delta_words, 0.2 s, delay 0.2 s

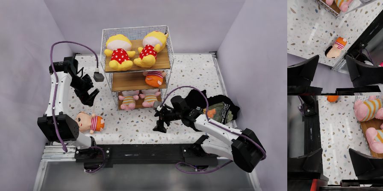R 56 869 296, -87 50 2, 12 17 98, 88. L -304 761 396, 33 94 6, 56 -14 -81, 88. Camera 980, -1 88 47, 100 1 0

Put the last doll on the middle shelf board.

R left 61 up 27 near 9 tipaway 5 ccw 4 tipleft 8 open 1 L right 3 up 3 away 6 tipaway 3 open 1
